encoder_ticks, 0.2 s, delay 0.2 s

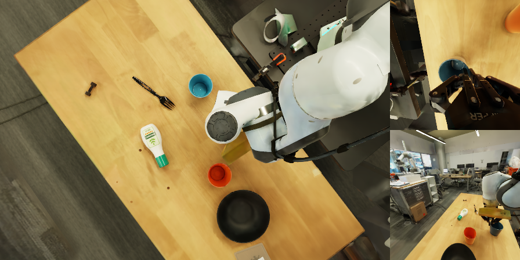R joints 13 24 -14 -144 13 157 78, 410 -25 76, -16 0 -99, 99 0 -16, 7. Camera 545 -34 1166, -3 -3 -100, -81 58 1
2198,2324,1889,415,2195,3838,2935,7

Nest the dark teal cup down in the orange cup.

2208,2303,1876,417,2181,3815,2946,0
